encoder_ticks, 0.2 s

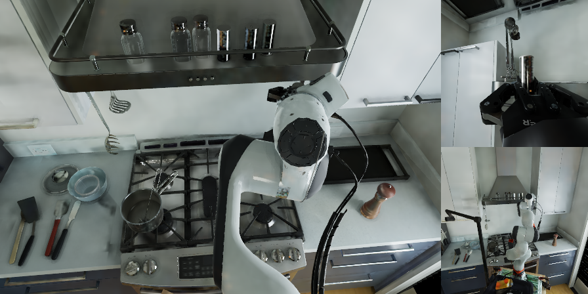R joints 24 -39 -18 -119 -10 148 -1, 538 -5 750, 90 13 -42, -14 99 1, 32. Camera -58 -45 1196, 60 25 -76, 38 -93 -1
2316,1602,1842,695,1929,3730,2037,32

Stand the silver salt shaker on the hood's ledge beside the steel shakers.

2305,1680,1871,900,1919,3611,2071,0
